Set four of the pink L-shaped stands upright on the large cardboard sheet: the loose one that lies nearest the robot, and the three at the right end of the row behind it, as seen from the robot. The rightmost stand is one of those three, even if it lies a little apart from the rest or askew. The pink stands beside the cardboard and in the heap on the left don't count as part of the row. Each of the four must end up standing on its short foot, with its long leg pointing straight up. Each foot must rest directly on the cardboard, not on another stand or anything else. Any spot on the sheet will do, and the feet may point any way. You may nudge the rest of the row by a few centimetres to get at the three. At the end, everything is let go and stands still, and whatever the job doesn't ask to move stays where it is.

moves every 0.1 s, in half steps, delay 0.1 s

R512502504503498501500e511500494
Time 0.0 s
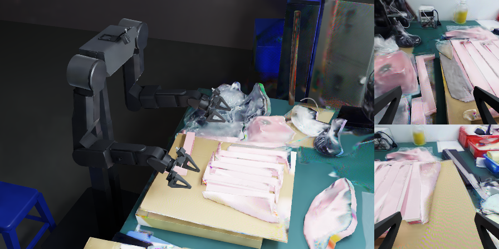C535 R505788576587538468465501406099e390786609 L546787687589536470468501405099e436785736

R546506519508492504500e538500477
R586516541514486510500e576496451
R623518550515478518500e615486423
R634522551512474527500e636470407
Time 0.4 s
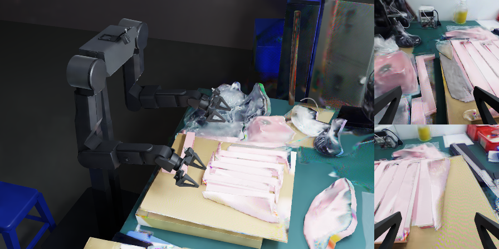C535 R515791583587544477470509405099e398785604 L546787687589536470468501405099e436785736

R628530540509478535500e645452402
R611532523502482540500e643434402
R588532495495486544500e632420408
R563526464490494547500e615412419
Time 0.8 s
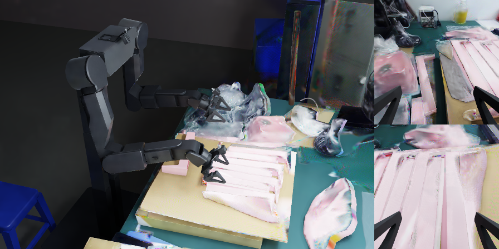C535 R539795592576565494482513403099e426776587 L546787687589536470468501405099e436785736

R542518442486502542500e595414433
R526508439488506530500e567428450
R510508453491506521500e538454469
R500508470493502511500e513478484
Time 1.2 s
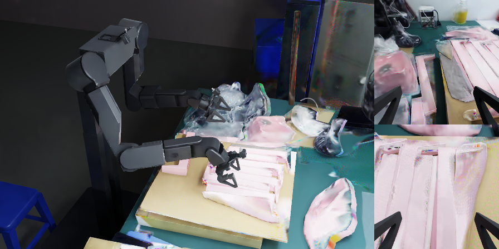C535 R548795585559580490479503402099e443761576 L546787687589536470468501405099e436785736

R497508486
R494508489
R494506489
R494506489
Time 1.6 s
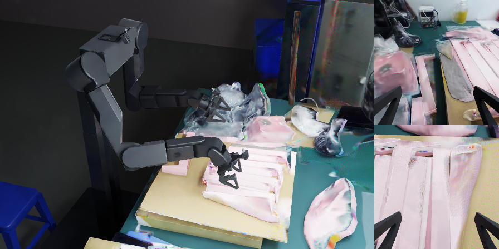C535 R549795583557581488478501402099e445759574 L546787687589536470468501405099e436785736

R494506489
R497504491
R499504496
hold
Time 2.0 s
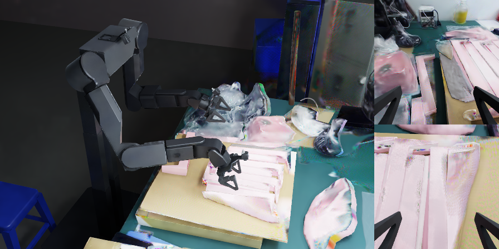C535 R548796582556582488478500402099e445759574 L546787687589536470468501405099e436785736

hold
hold
hold
R500508500500500500465
R497518499500500500465
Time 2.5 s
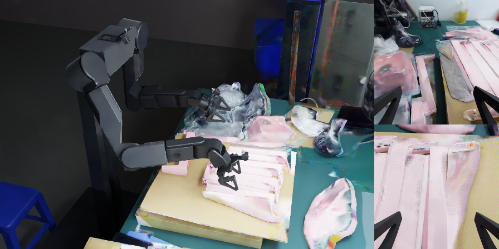C535 R548796582556582488478500402092e445759574 L546787687589536470468501405099e436785736

R497528497500502500478
R493538498
R492546503
R494546507
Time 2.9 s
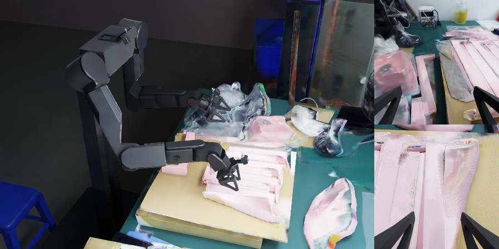C535 R548801580557581486478499403062e444759574 L546787687589536470468501405099e436785736

R496554508
R499564513
R496562518
R498552524505498502500
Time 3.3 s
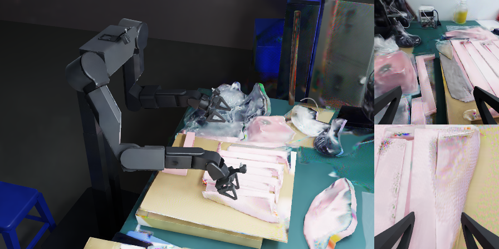C535 R548809577558580485477498403062e444760575 L546787687589536470468501405099e436785736

R493554522505498507500
R500500500500500500500
R500500500500500500500
R500500506
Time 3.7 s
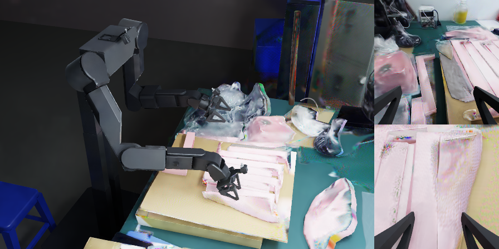C535 R549809577559579486478500403063e444760575 L546787687589536470468501405099e436785736

R500504504
R497504503
R499504503
R499504503
R501500502500500500523
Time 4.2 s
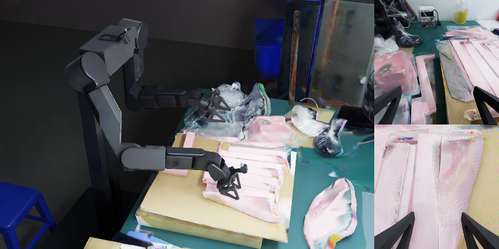C535 R549809577560579486478500402063e444760575 L546787687589536470468501405099e436785736

R503496501499500498523
R503498501500500500514
R501500502
R498504505
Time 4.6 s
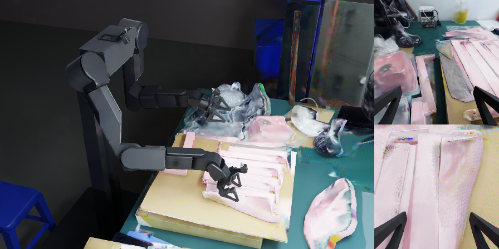C535 R549809577560579486478500402085e444760575 L546787687589536470468501405099e436785736

R494508507
R492514507501500502500
R492512507
R494508507501500502500
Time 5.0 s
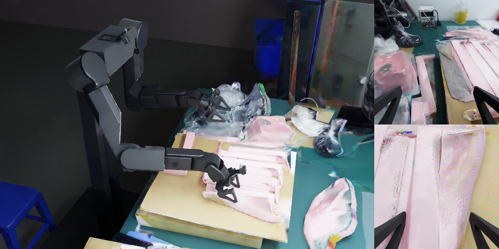C535 R548811578559580487478500402085e443761575 L546787687589536470468501405099e436785736

R493510509501498502489
R493512511501498502489
R494512513501500502493
R494510513
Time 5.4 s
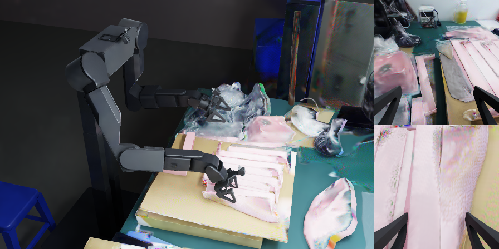C535 R546813578558581487478500402074e443762576 L546787687589536470468501405099e436785736

R495510515
R496510518503498501483
R499506522503498501483
R499506522503498501491
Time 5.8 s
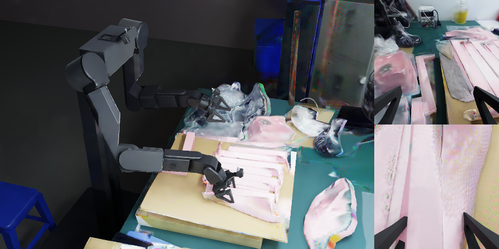C535 R545815579557581487478500402061e442763576 L546787687589536470468501405099e436785736

R498508522
R498508522
R499506522
R503500520
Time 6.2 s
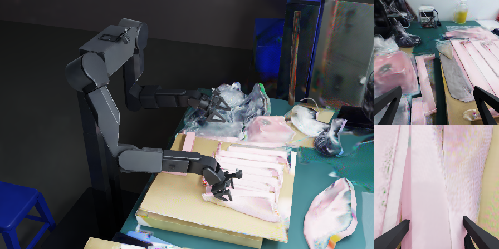C535 R543817579556582487478500402056e441763576 L546787687589536470468501405099e436785736

R505496519
R507496519
R507496519
R507496519
R508494521
R507496519
R506498517
